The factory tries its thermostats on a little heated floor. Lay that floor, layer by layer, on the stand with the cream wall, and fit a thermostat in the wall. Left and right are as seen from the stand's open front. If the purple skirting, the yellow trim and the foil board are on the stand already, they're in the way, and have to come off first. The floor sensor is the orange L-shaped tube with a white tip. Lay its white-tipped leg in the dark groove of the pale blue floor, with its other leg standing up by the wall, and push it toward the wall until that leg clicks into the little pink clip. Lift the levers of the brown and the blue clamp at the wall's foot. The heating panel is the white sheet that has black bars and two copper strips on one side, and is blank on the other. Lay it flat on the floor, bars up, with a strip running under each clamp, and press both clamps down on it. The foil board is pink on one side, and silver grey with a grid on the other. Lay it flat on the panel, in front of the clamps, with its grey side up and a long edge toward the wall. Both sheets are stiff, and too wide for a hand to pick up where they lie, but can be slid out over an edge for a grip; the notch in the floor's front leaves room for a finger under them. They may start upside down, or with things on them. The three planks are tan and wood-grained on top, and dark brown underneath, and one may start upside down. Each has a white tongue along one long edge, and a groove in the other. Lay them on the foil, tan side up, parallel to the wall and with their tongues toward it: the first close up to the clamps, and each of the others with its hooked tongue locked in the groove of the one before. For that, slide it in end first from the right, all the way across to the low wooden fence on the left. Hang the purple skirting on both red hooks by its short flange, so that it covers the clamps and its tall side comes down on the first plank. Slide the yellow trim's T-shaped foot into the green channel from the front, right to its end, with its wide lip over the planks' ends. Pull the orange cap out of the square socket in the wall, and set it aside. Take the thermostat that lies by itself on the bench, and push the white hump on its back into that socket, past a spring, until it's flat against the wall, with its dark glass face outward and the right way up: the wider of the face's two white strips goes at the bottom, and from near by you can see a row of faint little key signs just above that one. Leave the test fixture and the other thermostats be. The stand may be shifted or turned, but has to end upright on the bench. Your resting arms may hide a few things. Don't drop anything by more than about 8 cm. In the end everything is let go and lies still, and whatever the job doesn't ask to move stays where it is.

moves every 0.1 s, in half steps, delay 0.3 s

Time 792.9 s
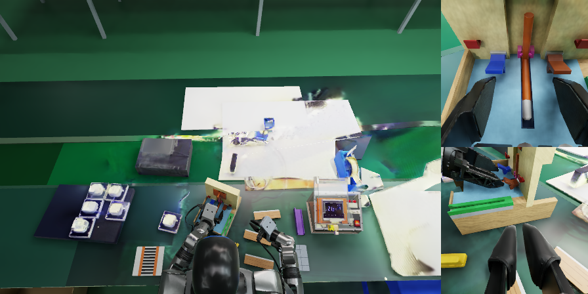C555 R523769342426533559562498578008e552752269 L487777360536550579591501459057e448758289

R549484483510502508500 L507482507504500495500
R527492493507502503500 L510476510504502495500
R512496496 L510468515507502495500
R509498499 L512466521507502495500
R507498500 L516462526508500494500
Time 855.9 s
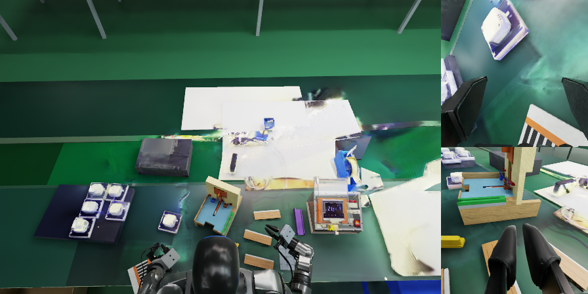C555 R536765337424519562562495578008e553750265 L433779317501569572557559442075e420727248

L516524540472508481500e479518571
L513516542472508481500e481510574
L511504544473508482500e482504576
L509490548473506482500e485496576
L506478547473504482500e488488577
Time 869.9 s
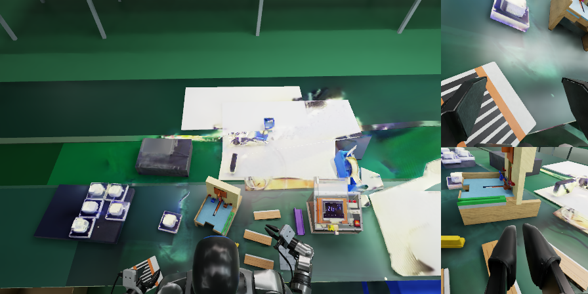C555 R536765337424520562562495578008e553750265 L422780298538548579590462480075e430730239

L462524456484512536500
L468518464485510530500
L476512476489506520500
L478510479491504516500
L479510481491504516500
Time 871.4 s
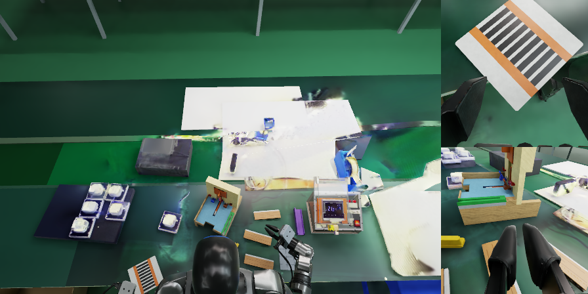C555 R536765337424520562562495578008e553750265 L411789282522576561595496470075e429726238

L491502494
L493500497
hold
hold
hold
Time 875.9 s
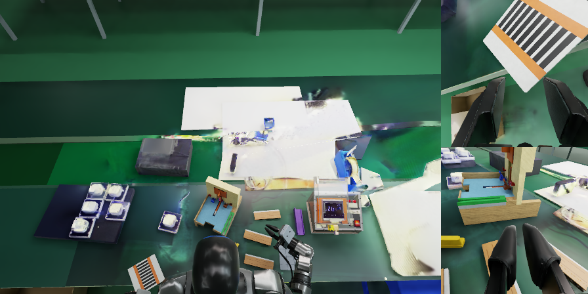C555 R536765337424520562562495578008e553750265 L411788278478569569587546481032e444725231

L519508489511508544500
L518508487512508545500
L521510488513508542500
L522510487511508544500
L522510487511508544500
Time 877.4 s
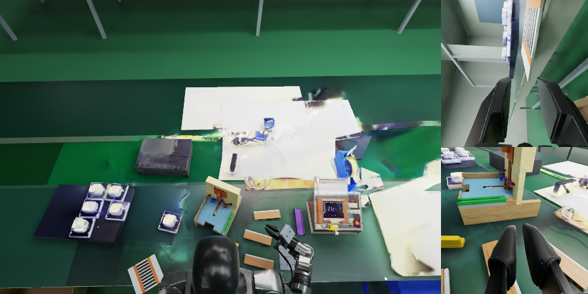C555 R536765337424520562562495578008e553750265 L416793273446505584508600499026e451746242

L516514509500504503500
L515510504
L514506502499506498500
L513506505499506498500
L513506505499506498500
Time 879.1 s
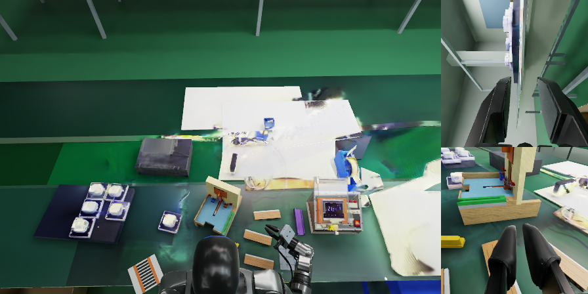C555 R536765337424520562562495578008e553750265 L417796275448501586501600499026e449751248

L484496516
L485498513
L485498510
L485498513
L484496516
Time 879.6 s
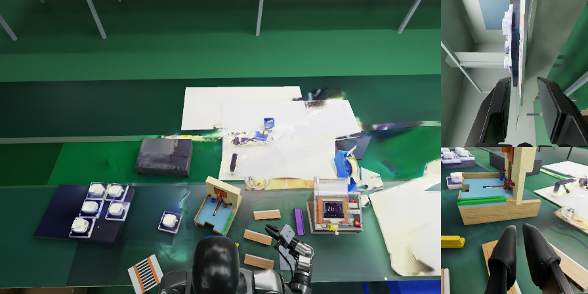C555 R536765337424520562562495578008e553750265 L415796281449501586502600500026e449751247

L485496513
L489496508
L491496504
L492496503501500502474
L492496503501500502474
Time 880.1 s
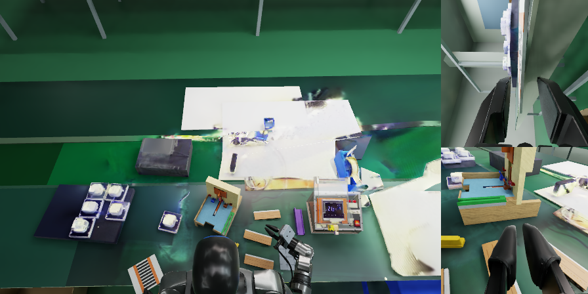C555 R536765337424520562562495578008e553750265 L414796283449502586502600499026e449751247

L492496503501500502488
L496500501
hold
hold
hold
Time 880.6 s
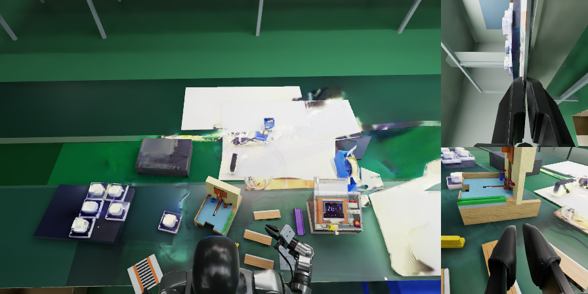C555 R536765337424520562562495578008e553750265 L413795284449501586501600500003e449750247

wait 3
L506478501500504500498
L511456502500506500498
L530440511503522500498
L546438524506534501498
L555444540503544500498
L558448552503546500498
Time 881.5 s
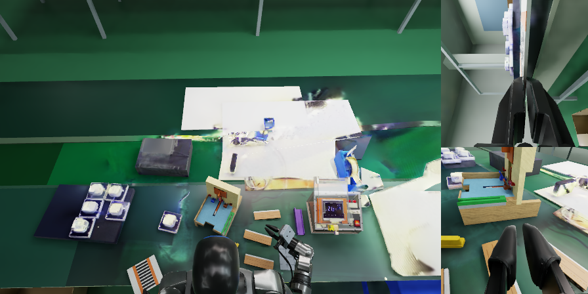C555 R536765337424520562562495578008e553750265 L414791283451503587501600497003e450747243

L553452565503546500498
L550456568500544500498
L537468550500532500498
L536470548501530502498
L536470555501532502498
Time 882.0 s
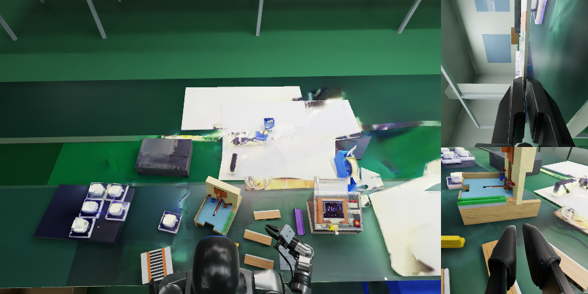C555 R536765337424520562562495578008e553750265 L424780292479503598501600498003e450739236

L533470550501528502498
L538472554502526499498
L541472559502526499498
L538474554504524499498
L544478552504522499498
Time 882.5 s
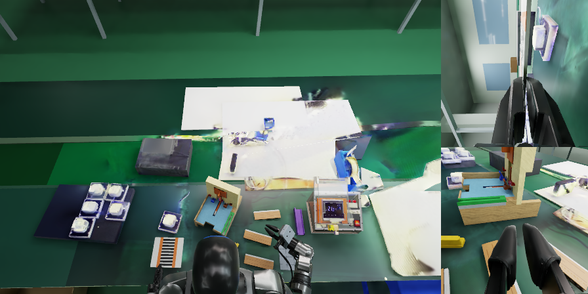C555 R536765337424520562562495578008e553750265 L431775304503505600499600495003e445738236

L551484555502522499498
L551484552502520499498
L554488550503516498498
L560492551503514498498
L564496553504514499498
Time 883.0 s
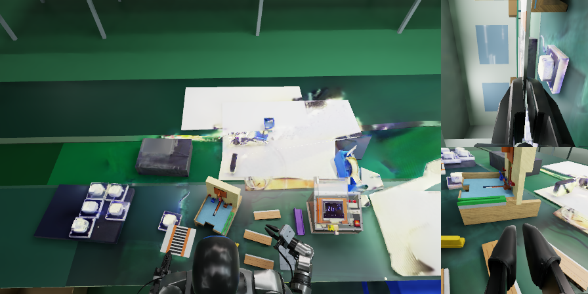C555 R536765337424520562562495578008e553750265 L441772316520505598499600495003e442741240

L567500551503514500498
L570500551503512500498
L566498549503512500498
L547496536503508500498
L538498527503508500498
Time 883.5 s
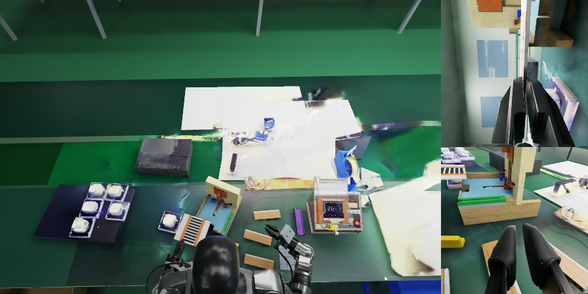C555 R536765337424520562562495578008e553750265 L454772327531505595499600495003e443748246

L537498525503506500498
L536496526503506500498
L532496521503506500498
L527496518503506500498
L525496514
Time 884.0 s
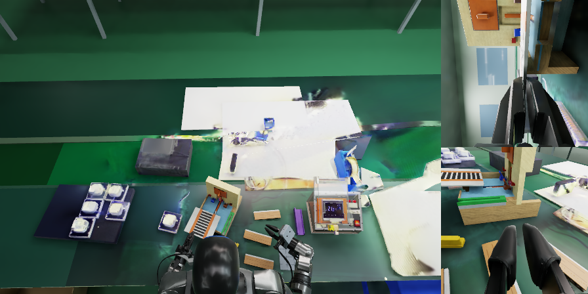C555 R536765337424520562562495578008e553750265 L463774334536506593498600494003e445753252

L522496514
L522496514503504500498
L522496514
L521496512
L517496507
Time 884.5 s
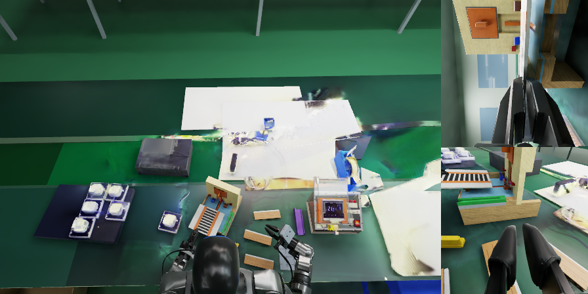C555 R536765337424520562562495578008e553750265 L466774338539505592498600495003e446755255

L512496504
L510496503
L510496503
L510494503
L510494503
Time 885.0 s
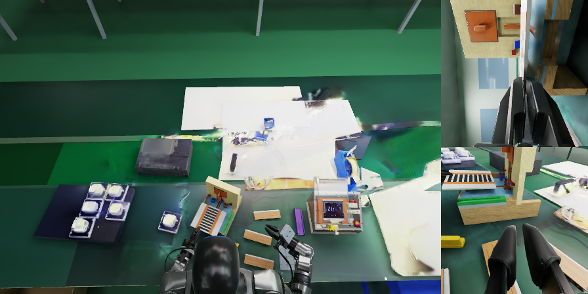C555 R536765337424520562562495578008e553750265 L468774339539505592498600495003e447755257

L508494501
L506494501
L503496500
L503496500
hold
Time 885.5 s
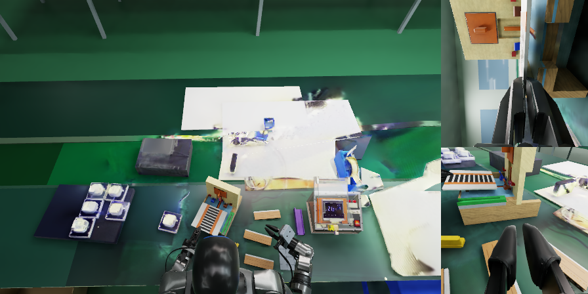C555 R536765337424520562562495578008e553750265 L469774339540505592498600495003e447756257

hold
hold
hold
hold
L506498501499502498498
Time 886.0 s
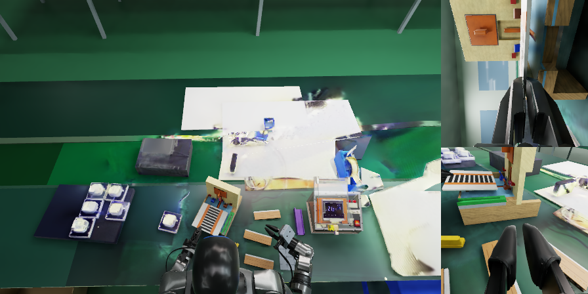C555 R536765337424520562562495578008e553750265 L470774339540505591497600495003e447756257

L512498504
L511498502
L504498502
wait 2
L501508504
L500514507
L500518507
L497516507
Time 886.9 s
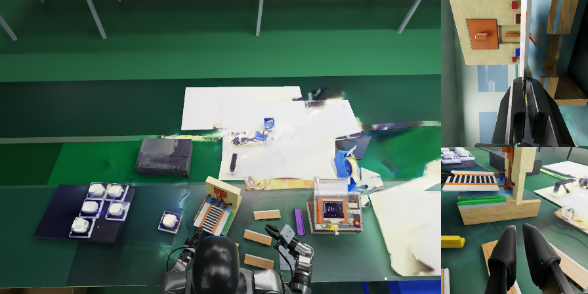C555 R536765337424520562562495578008e553750265 L471773339542506591498600495003e448756257

L496514508
L497514507
L499514506
L498508504
L500504503
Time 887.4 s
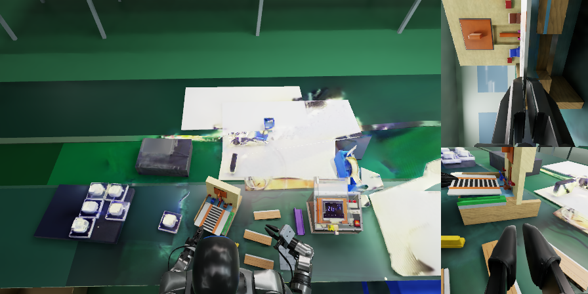C555 R536765337424520562562495578008e553750265 L472776341542506591498600495003e448757259

hold
hold
L498502501500500500514
L498502501500500500512
L498500501500500500508
hold
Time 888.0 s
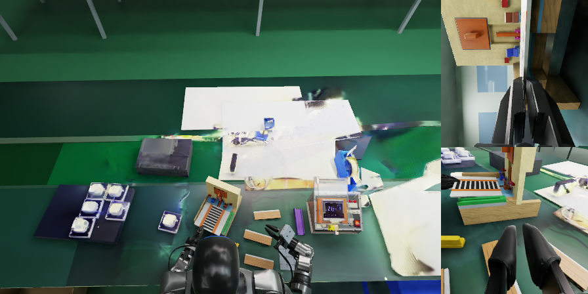C555 R536765337424520562562495578008e553750265 L472778342542506591498600495004e448757260

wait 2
L492500479
L485498457
L494496460505500497495
L509494479509500496495
L522498490508500497489
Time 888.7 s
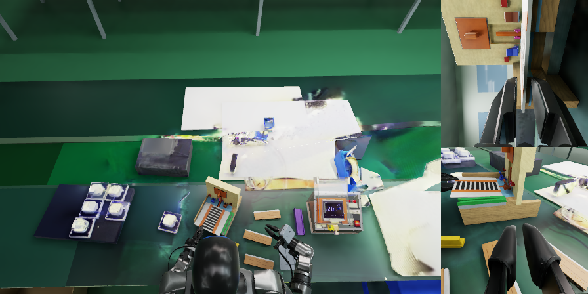C555 R536765337424520562562495578008e553750265 L471778340541506591498600494013e448757260

L526506492504500499492
L523504501
L519506509
L515504519e494508519
L514506520e491508521
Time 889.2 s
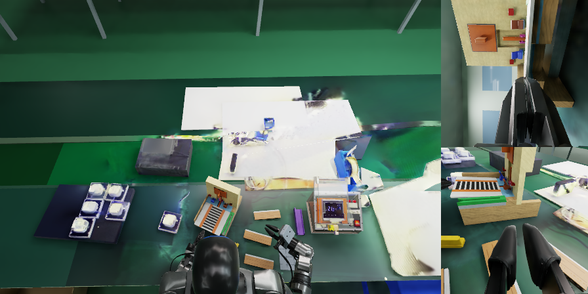C555 R536765337424520562562495578008e553750265 L473777336541501591500600499000e449756256

L513506518
L510506518
L509508516
L509508516
L506506508
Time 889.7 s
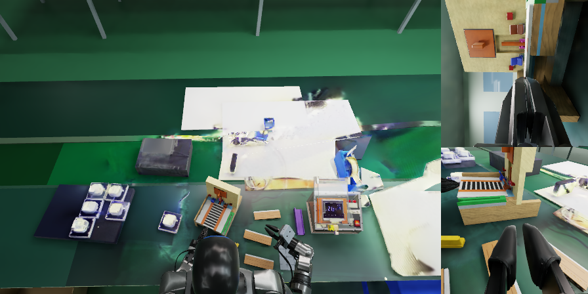C555 R536765337424520562562495578008e553750265 L476777340542500591500600500000e449757260

L504506502
L502506499
L502506499
L496496488
L491488477
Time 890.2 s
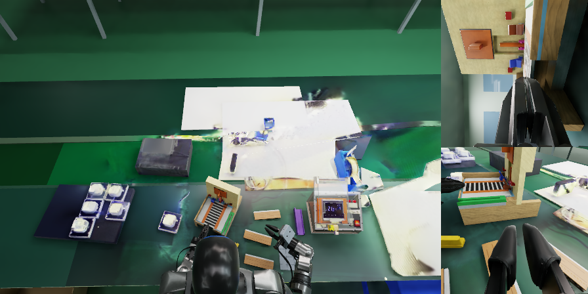C555 R536765337424520562562495578008e553750265 L477778343541500591500600500000e449758262

L488478469
L488470469
L492478481e482488481
L497486492e485494493
L499494498
L500496500
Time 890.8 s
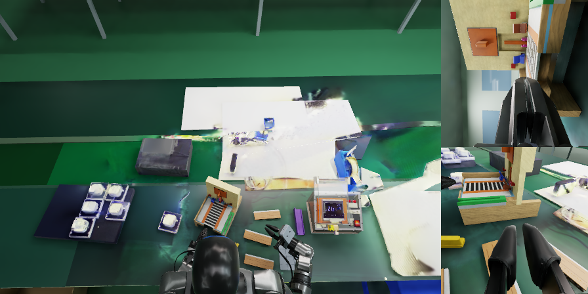C555 R536765337424520562562495578008e553750265 L475775338541501591500600499000e448756257

hold
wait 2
L479490519490496490514
L460484540479492481505
L465484534483494483500
L462484536482492481500
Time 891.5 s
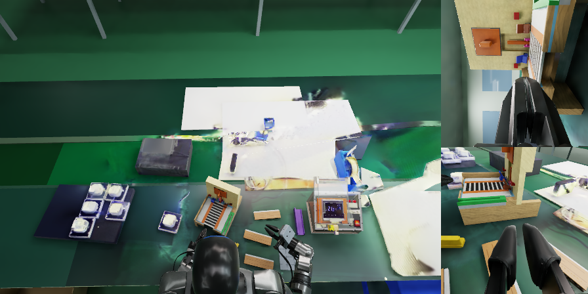C555 R536765337424520562562495578008e553750265 L475774337541502591501600498002e446755257

L454482547475490478500
L444476559472488473505
L440476557468488471505
L443480555468486471505
L449480553468486471505
